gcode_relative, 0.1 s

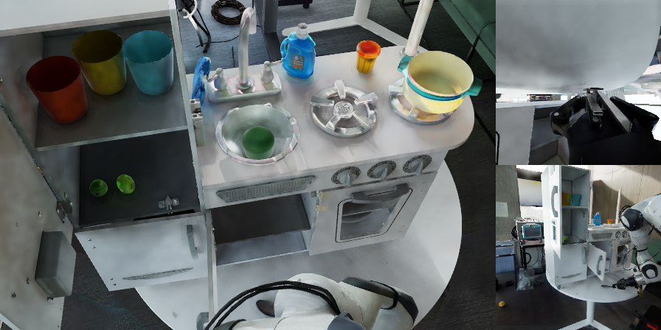R 464 -259 36, 75 41 -51, -46 89 3, 13. Camera 151 -1 1200, 54 -25 -81, -44 -90 -1

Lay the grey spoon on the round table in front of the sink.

G91 G1 X0.1 Y0.2 Z-0.8 A0.1 B0.1 C-0.2 S0.0
